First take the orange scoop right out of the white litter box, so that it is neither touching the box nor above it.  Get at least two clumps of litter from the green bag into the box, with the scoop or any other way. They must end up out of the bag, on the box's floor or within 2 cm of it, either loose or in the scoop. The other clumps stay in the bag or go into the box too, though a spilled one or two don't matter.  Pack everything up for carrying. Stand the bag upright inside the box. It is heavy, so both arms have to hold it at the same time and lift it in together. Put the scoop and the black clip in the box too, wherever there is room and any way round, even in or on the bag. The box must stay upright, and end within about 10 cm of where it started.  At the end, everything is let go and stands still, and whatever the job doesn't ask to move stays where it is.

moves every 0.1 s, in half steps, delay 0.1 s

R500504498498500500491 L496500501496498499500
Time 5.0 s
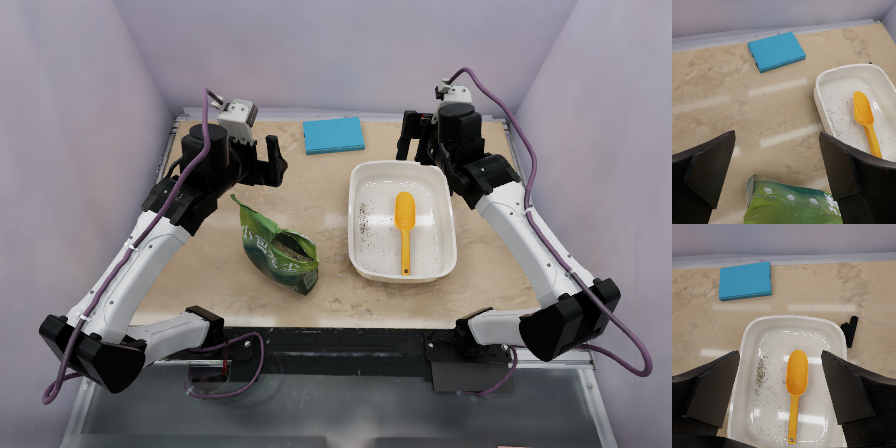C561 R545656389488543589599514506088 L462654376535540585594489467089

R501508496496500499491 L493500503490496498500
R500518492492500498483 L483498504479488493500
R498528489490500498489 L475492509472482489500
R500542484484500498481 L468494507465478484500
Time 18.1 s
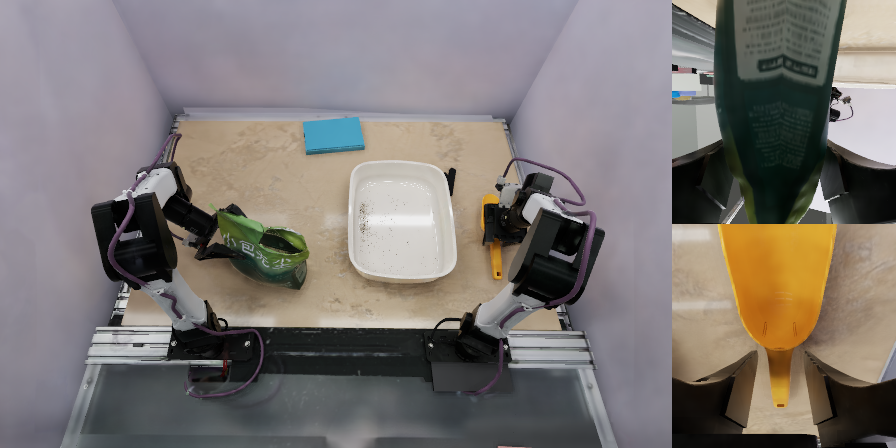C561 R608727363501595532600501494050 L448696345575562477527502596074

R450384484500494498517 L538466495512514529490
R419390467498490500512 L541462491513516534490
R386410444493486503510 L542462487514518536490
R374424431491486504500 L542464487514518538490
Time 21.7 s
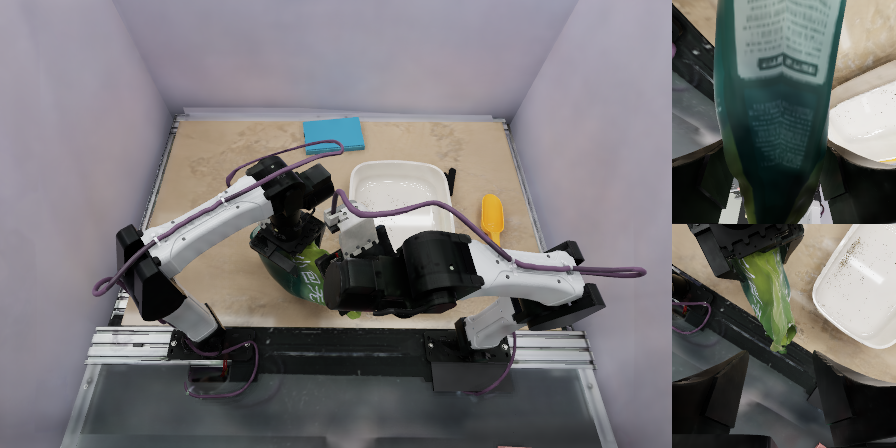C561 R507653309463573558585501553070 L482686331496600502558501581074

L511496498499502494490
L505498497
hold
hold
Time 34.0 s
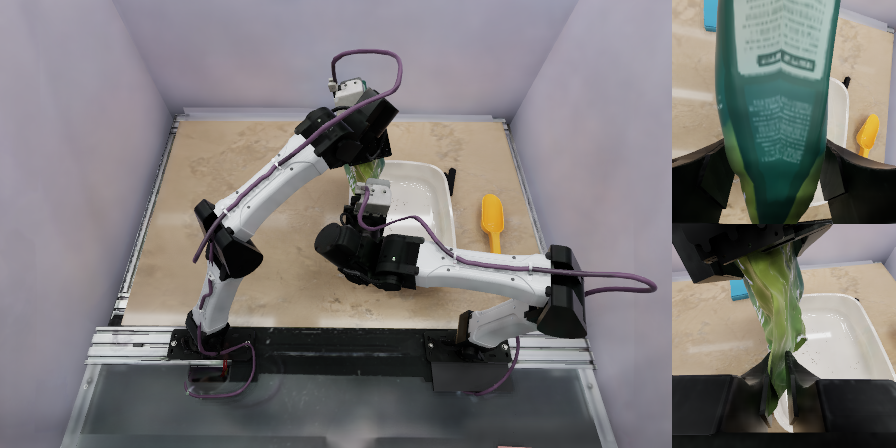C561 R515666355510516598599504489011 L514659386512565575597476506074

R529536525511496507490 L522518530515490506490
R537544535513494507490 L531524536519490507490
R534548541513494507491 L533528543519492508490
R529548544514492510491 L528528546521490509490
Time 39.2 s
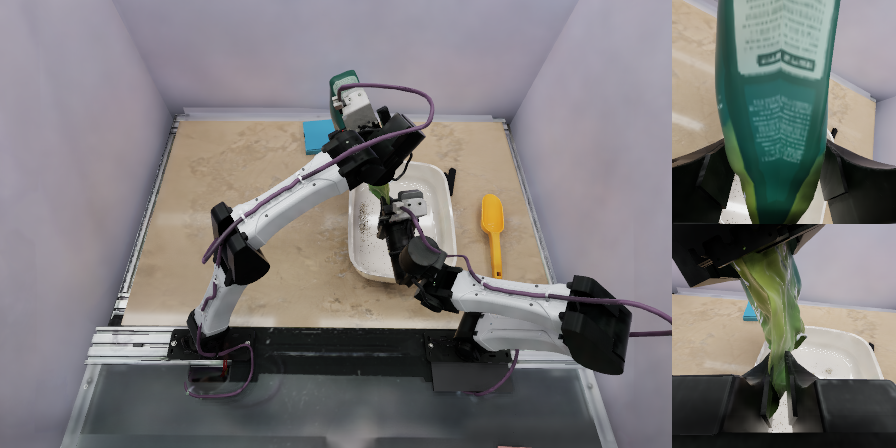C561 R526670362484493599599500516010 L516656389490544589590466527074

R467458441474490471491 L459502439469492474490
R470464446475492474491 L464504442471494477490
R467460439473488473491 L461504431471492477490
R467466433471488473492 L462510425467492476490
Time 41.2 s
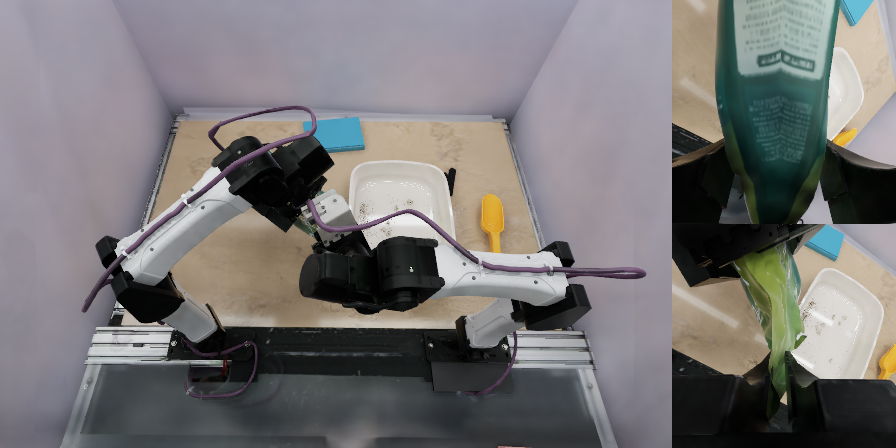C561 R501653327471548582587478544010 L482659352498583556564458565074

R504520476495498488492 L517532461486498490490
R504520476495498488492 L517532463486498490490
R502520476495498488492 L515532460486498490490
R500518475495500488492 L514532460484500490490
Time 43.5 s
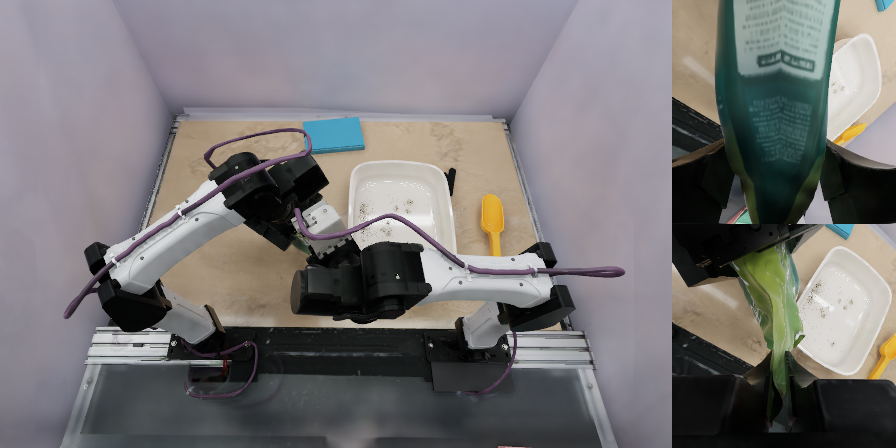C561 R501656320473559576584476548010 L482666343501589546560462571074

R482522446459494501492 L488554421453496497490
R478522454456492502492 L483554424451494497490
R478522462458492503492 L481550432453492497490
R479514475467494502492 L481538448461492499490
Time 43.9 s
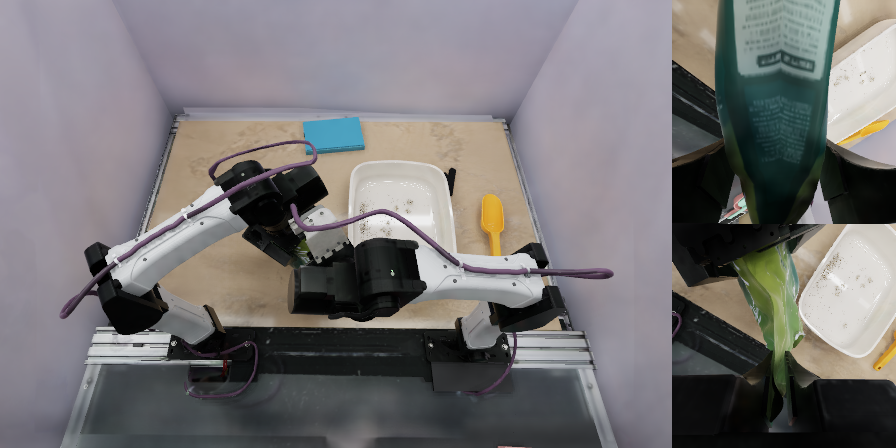C561 R501659313475572564583482553010 L482673335503595530558474577074

R478512497470492503492 L483532467466494498490
R480510514476492505492 L483526486471492499490
R480510522478492505492 L483524494473492500490
R482510516480492506492 L485520494475494500490
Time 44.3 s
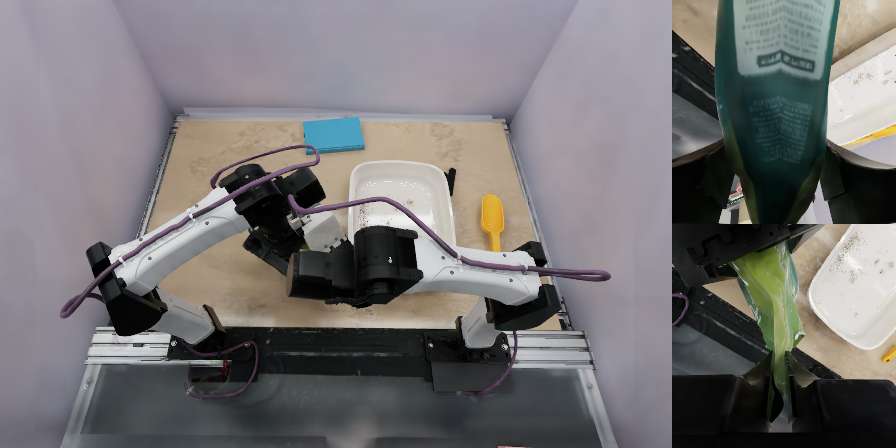C561 R501660313475580554582487556010 L481678332504598519555482581074

R483510512482492506492 L488520489473496500490
R485510511480492506492 L489522485471496499490
R485512511480492506492 L489524485471496499490
R484510507482492506492 L490522483473498500490
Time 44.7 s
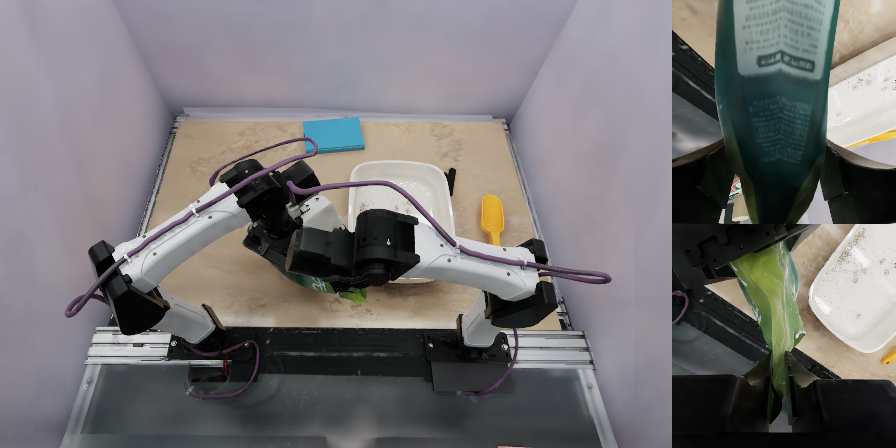C561 R500661317475583549580489559009 L481680334505599515552484584074

R485510503484494507492 L488518481475498502490
R484508500484494508492 L486518480475498502490
R482508498486496509492 L487514478477500503490
R482506496488496509492 L485514478479500503490
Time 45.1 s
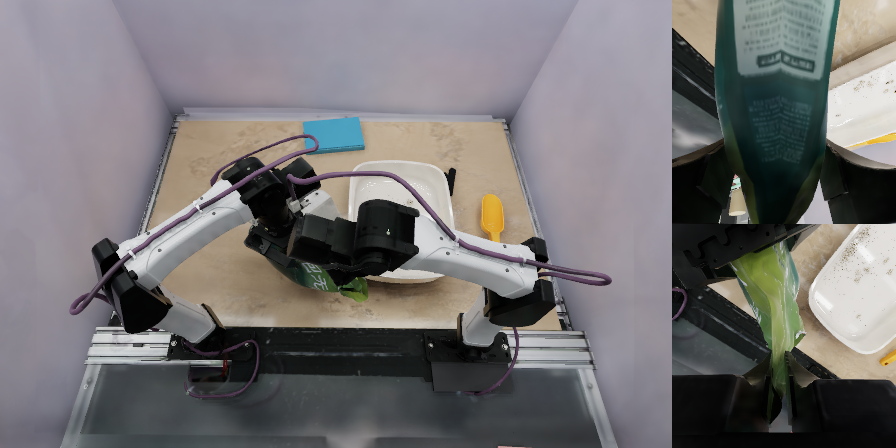C561 R501662319475585546579490560009 L481681335506599512551487585074

R483506492488498509492 L487510476479500503490
R483506492489498510492 L487510476479500503490
R483504492489498510492 L485510476481500504490
R483504492489498510492 L485510476481500504490
R484502490490496508492 L488508474481500504490
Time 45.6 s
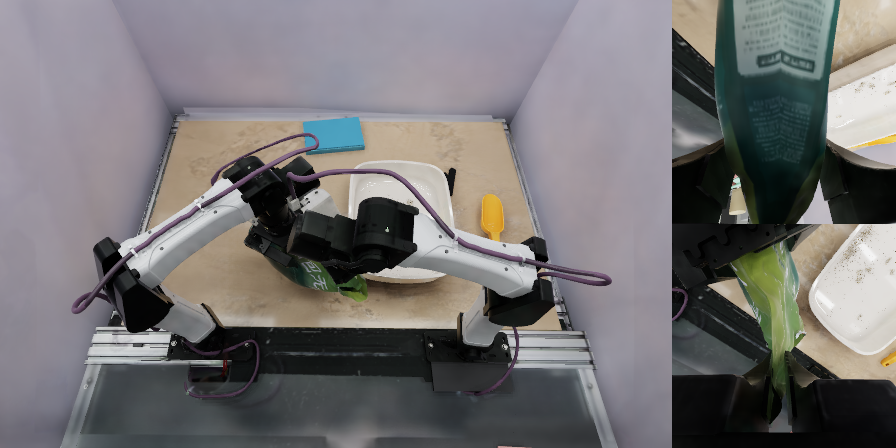C561 R500663319475586545579491560009 L481682336506599511551488585074

R486500490490496508492 L489504475483500502490
R488500491492496506492 L491502477485500503490
R492498492495496505492 L494500482489500502490
R493498494 L497500485492498500490
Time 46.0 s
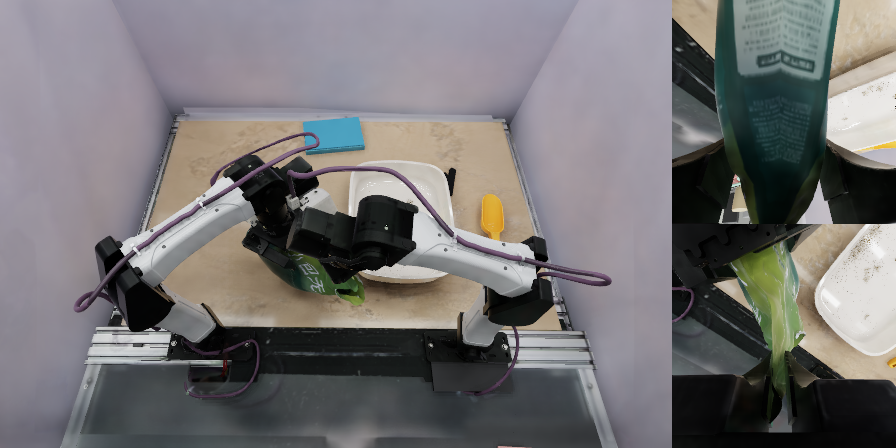C561 R499663319474587542580495560009 L479683334504600507551492585074

R495498495 L499500487492498500490
R495498495 L499500487492498500490
R495498495499498504540 L499500487492498500490
R493498494501498506540 L499500487492498500490
R497498497504498507540 L497500487492498500490
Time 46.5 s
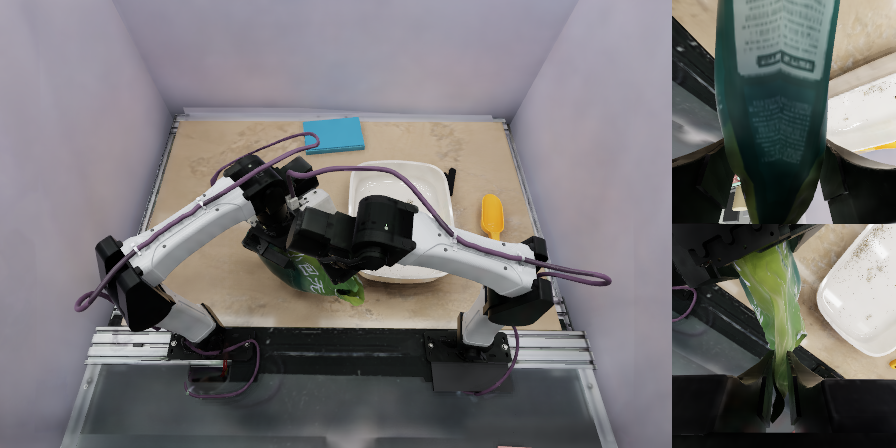C561 R498663317471587540579498562030 L480683335505600506551492586074

R512498509512502503510 L492498482493502503490
R517486506514504503506 L488496481495502503490
R522476501516504502500 L490496481495502503490
R537458490522504503500 L490496483
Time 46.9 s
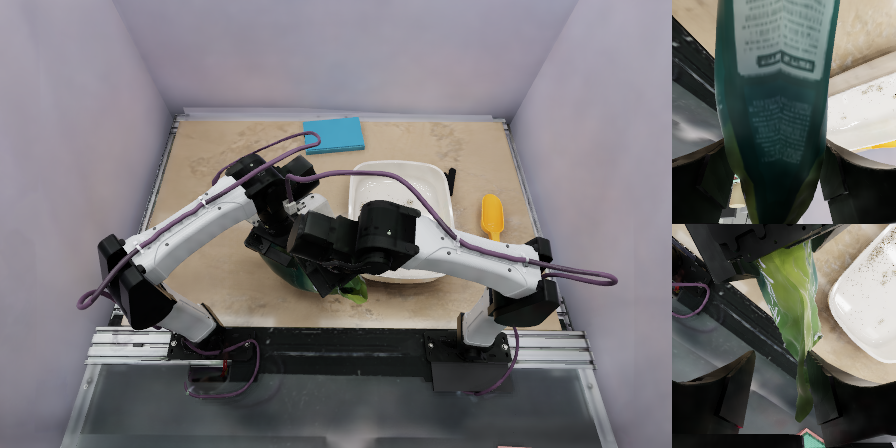C561 R497664315467586538577501564056 L481684335506600504550493586074

R552442481525506506500 L488496489
R580434482521498509500 L486496499500502500490
R603432489516494510500 L484496508
R630448522509484506505 L474498514496502493490
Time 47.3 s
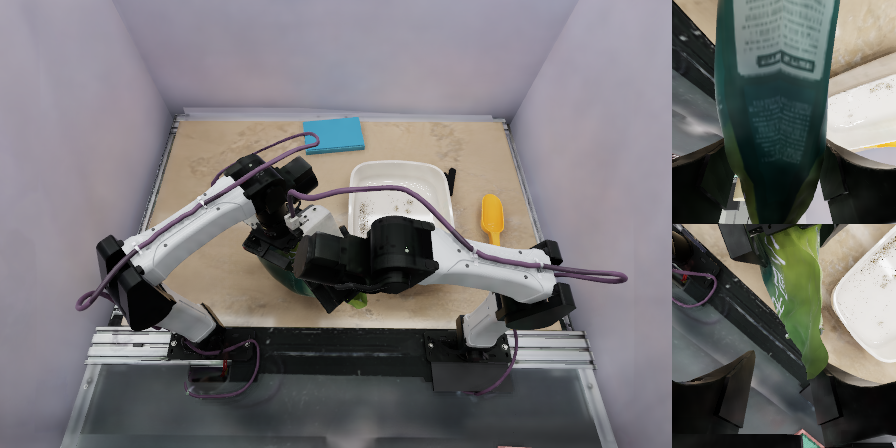C561 R499659309461583540573502568056 L480683333507600501550495586074

R649474541503474497505 L465498518491502488490
R643504573501468486500 L456500521484502480490
R629518598501468480500 L453502516481504477490
R604534615504468476500 L455506508478504472490
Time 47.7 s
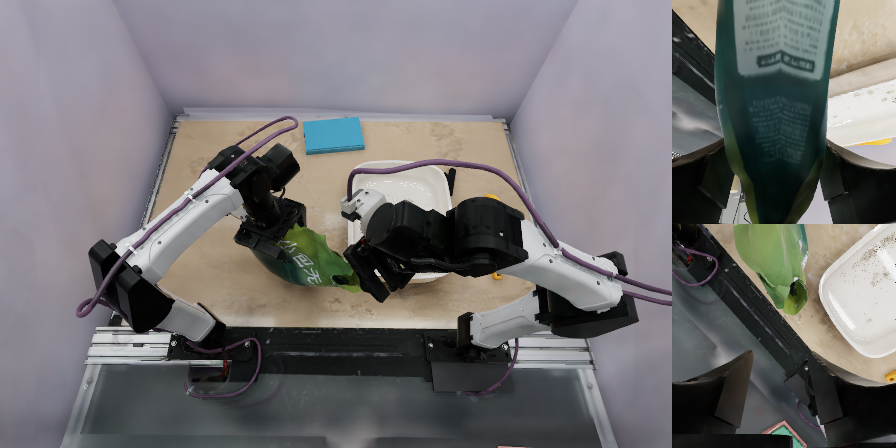C561 R518653313452581533566509575060 L475682339513599500543494590074

R585544621502466474500 L461506501477506468490
R574550622504466474500 L464508494476506463490
R569550625504468476500 L469506491477506460490
R569552625505468479500 L472506487478504456490
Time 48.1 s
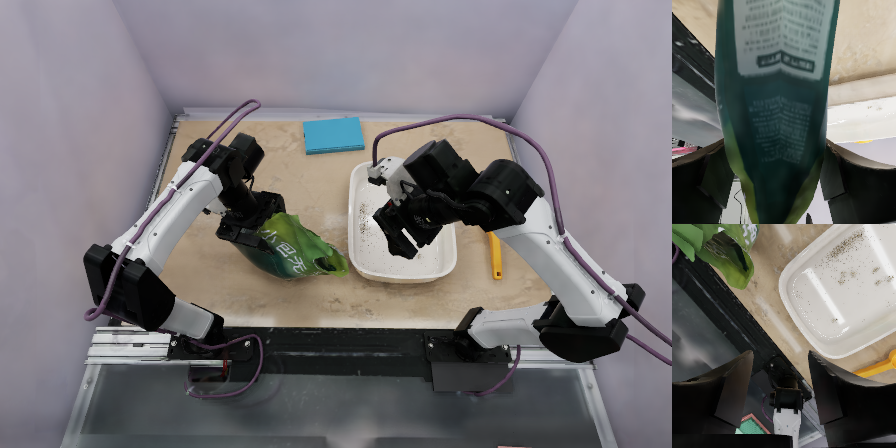C561 R530658333455585527561506579060 L465684344523597494536498593074

R574554624505470481500 L475508486478504452490
R580554622504472484500 L475512484478502452490
R586554617503472486500 L475516484478502452490
R588554615503474488500 L477522482479502450490
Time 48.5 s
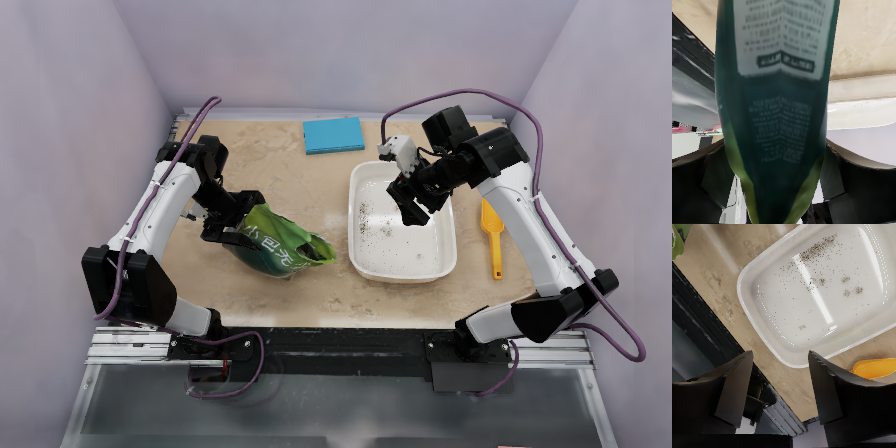C561 R540666354457587523554504584060 L457686346539592491529498596074

R588552613502474490500 L478526480477502449490
R588548613506474493500 L479532483477502449490
R589544611508476494500 L483534484477506449490
R592546608507478496500 L488536483478510454490
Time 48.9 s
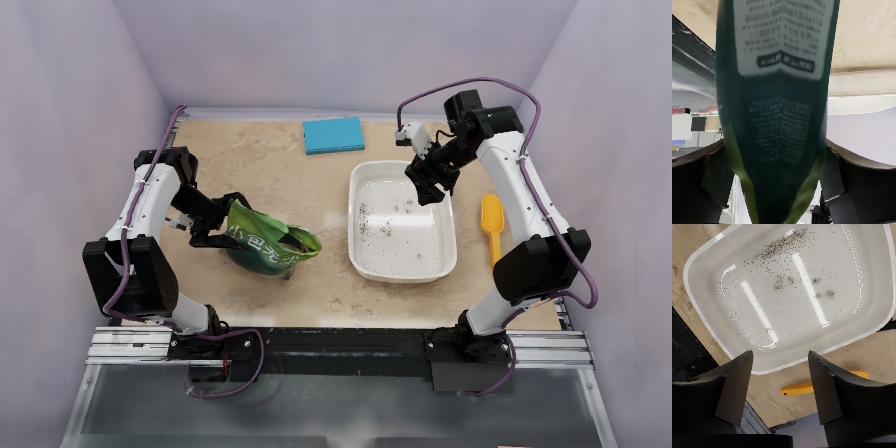C561 R551677373456588518546505589060 L449689347554583489523497597074

R591548604507478496500 L492536484479512456490
R593552602507480496500 L496532481482512463490
R594558598507482496500 L499530477483512467490
R595560592509482496500 L502524474486510474490
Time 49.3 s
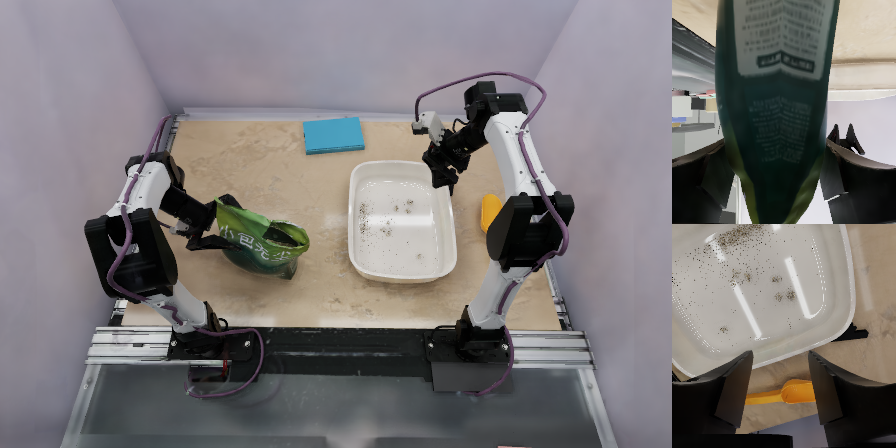C561 R563686391453587518539502592060 L445692349566574486523498597074

R598562589509482496500 L506522473487510478490
R600566583511482496500 L509518471488510483490
R600568581511484498500 L510516474487510485490
R588574562504486499500 L510516474485508486490
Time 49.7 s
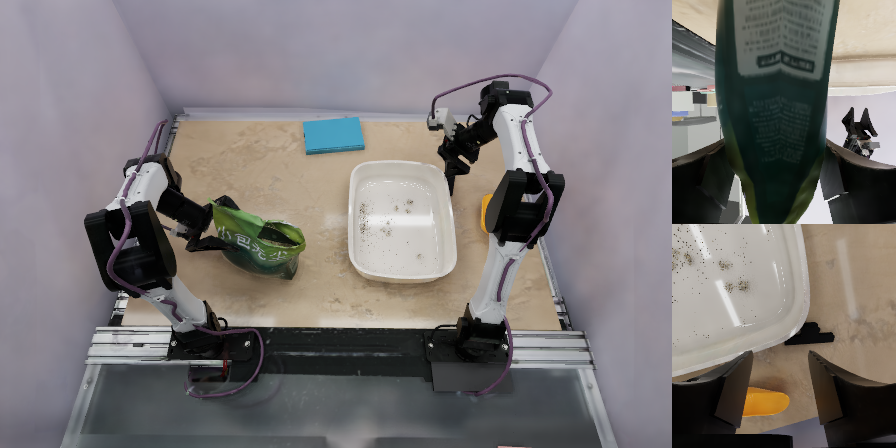C561 R575698408451585520532496595060 L444693349569571486524497597074

R577576547500488500500 L512516474485508486490
R554576517490490498500 L512516474485508486490
R534574496482494498500 L512514474485508486490
R523556483480496497500 L510512474486508490516
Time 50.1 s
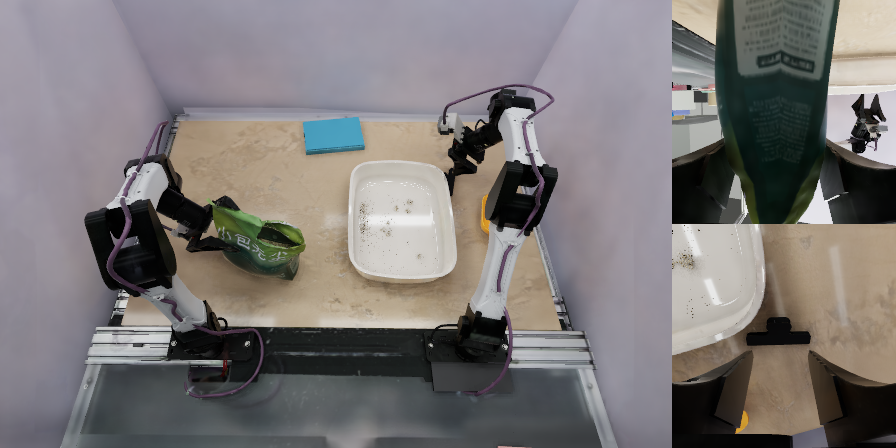C561 R584712418448583519527494596060 L445694349571569485524497597074

R520540478480498497500 L507506477490506498516
R519520474484500496500 L503500480493506503515
R517504471484500496500 L503492488495502503500
R518498469486502497500 L502492492
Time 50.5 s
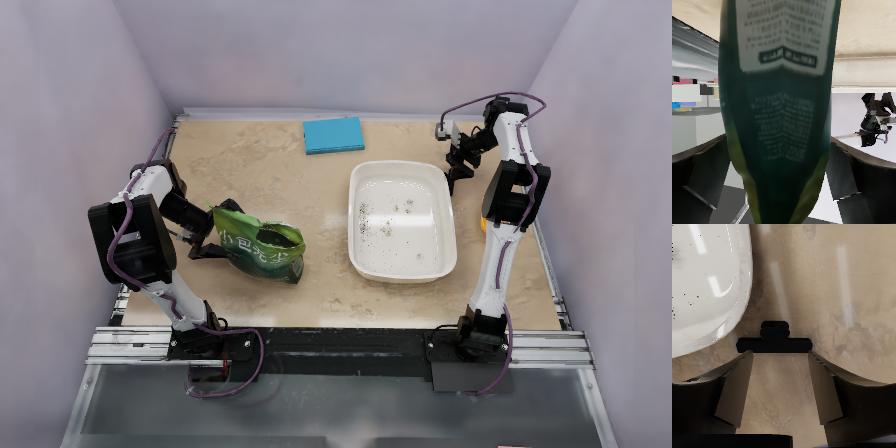C561 R584719420448584516525497597060 L446696347572567480527499596088

R518498467484502496500 L500492492
R518500467484502496500 L501492494
R516500465484502496500 L501494496
R516500467486502497500 L502494499
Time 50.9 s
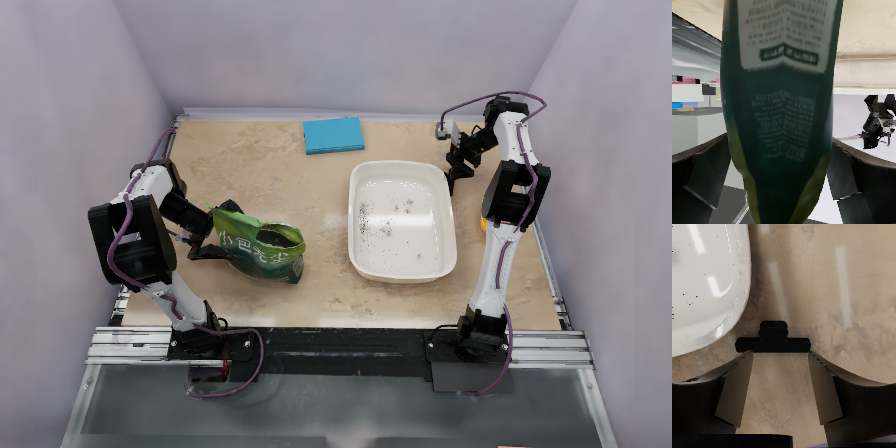C561 R584718420448584516525497597060 L446696346571567479528500596088

R517504471486502497500
R514502475489502495500
R510502482491502496500
R504502491 L501500504
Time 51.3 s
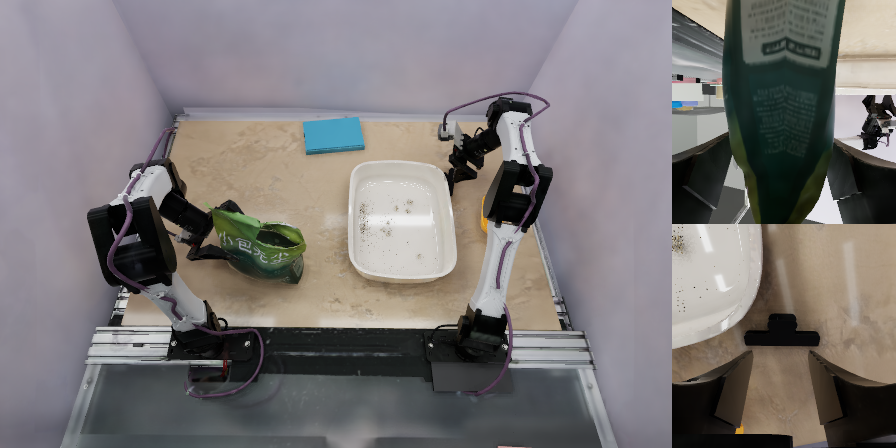C561 R586718417448584513526501597060 L446696346571567479528501596088

L501500504
L501500504
R499502504 L501500504
R497502503 L501500504
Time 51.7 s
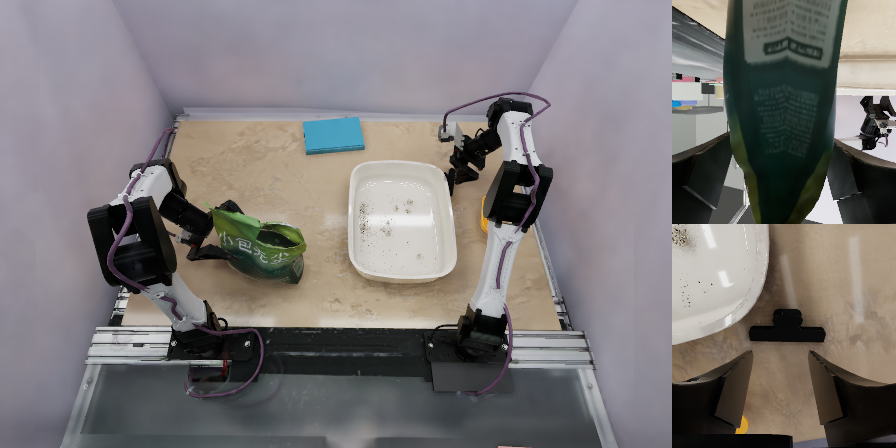C561 R587718416449585511526503597060 L446695345571567478528502596088

R497502503 L501500504
R497502503 L501500504
R497500503 L501500504
R497500503
hold
R497504503
R495508505
R492518506501502502500
R488528509 L499500504
R483538510501504502500
R477544509
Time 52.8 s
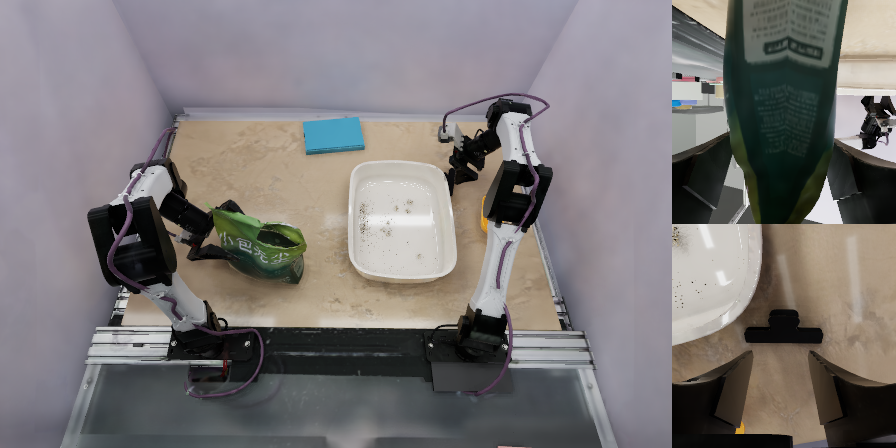C561 R587720417450586512526502596060 L446695346571567478528502596088

R471544510500504500500
R467540511
R469538509
R473536508
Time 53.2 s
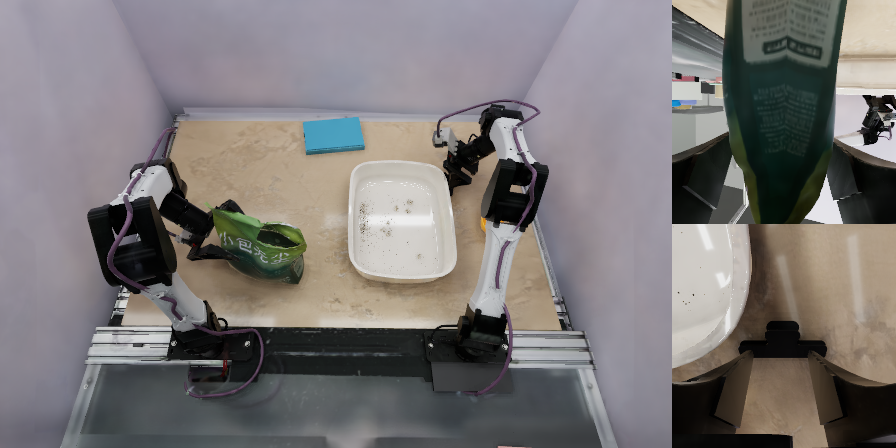C561 R585725418450585513528502596060 L446695346571567479527502596088

R480530506
R485528503
R484528496
R484528496
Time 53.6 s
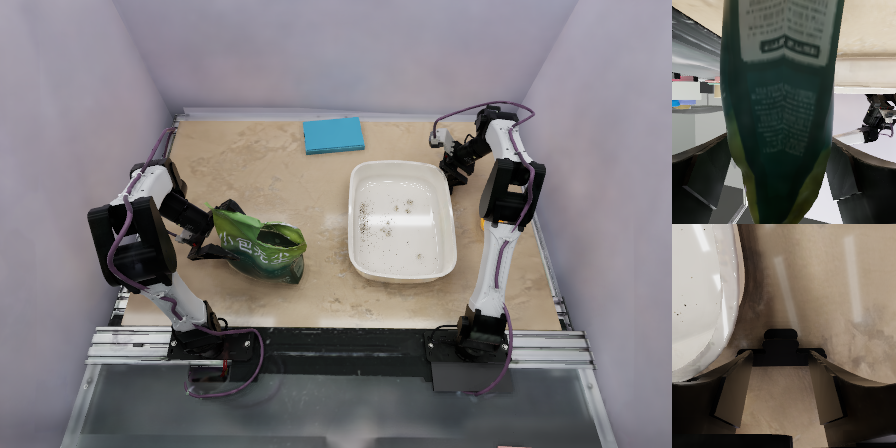C561 R583727419450585514529501596060 L446695346571567479527501596088

R484526496
R485526494
R485528494
R485526494
R485528494
R484526496
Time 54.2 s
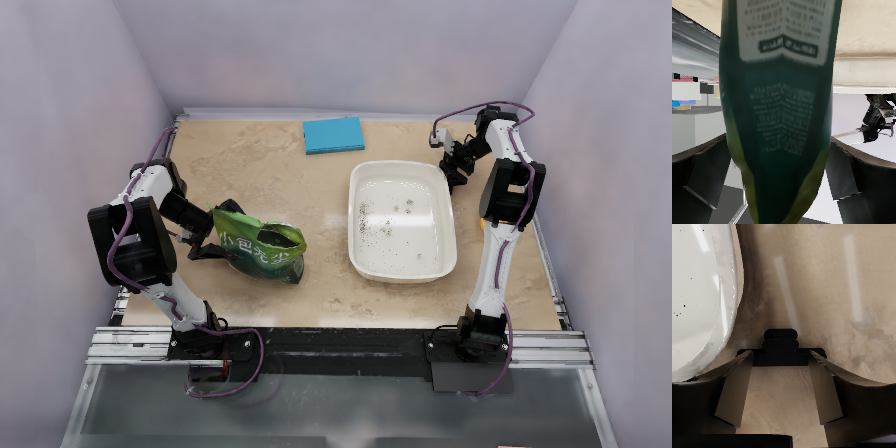C561 R583727419450585515529501596060 L446695346571567479527501596088

R485528494498498500460
R485526494498498501460
R485526494498498501460
R483520492497498503478
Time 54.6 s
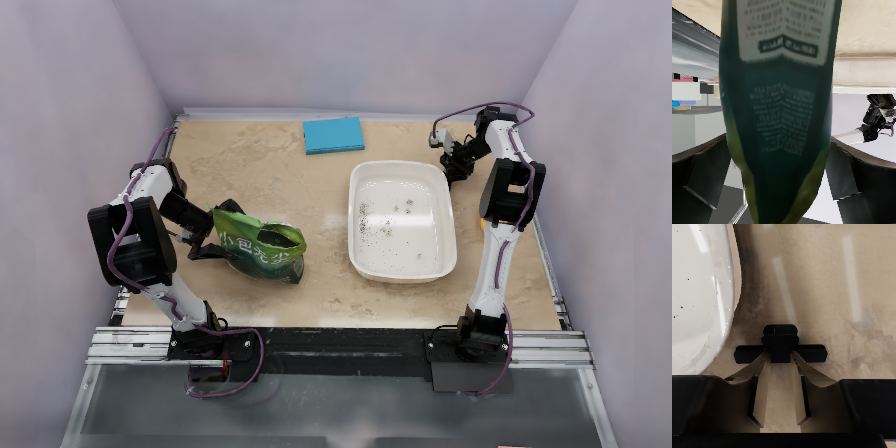C561 R583728420450585516530500596021 L446695346571567479527501596088

R485520492495498503482
R484518488495498503495
R485518484493498503500
R485518484493498503500
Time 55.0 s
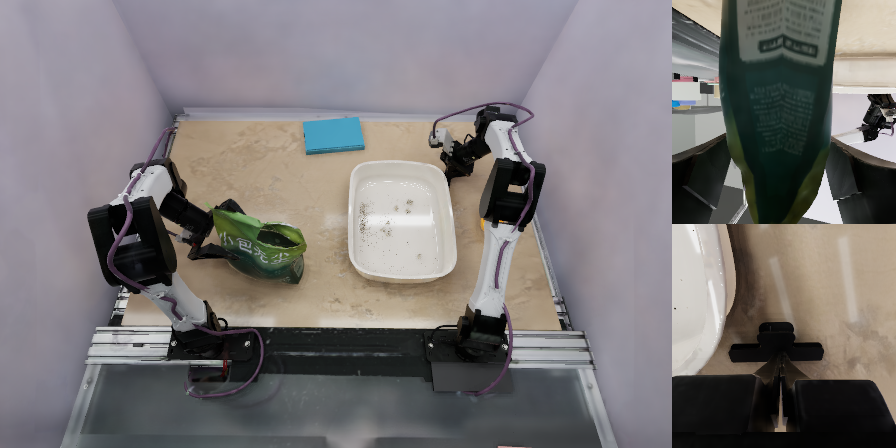C561 R583728421450585517530498596000 L446695346571567479527501596088

R485518484493498503500
R485518484493498503500
R487514487493498503500
R488510489495498503500
R493498496498504501500
R498488501500508502500
R499478506498522501514
R500466508496532501505
R502462511494544501507
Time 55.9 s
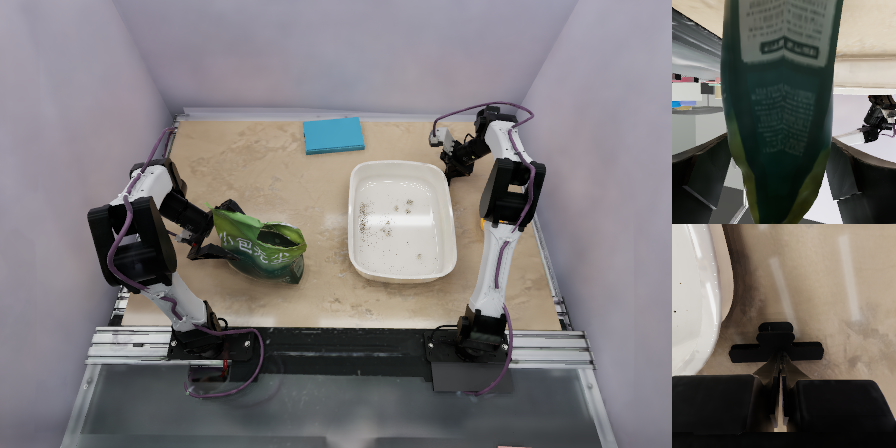C561 R583728421451585518534499594005 L446695346571567479527501596088

R501458513494550501500
R501456515494554501508
R503454515496556499507
R502452517496558499511
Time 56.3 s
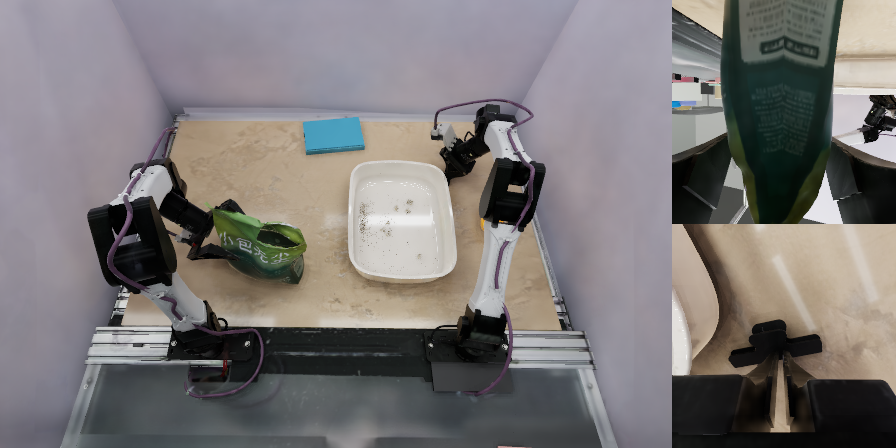C561 R584728422455586523553506584009 L446695346571567479527501596088

R502450517498560500507
R503448521498560500511
R503448521500560500507
R505448524500560498510
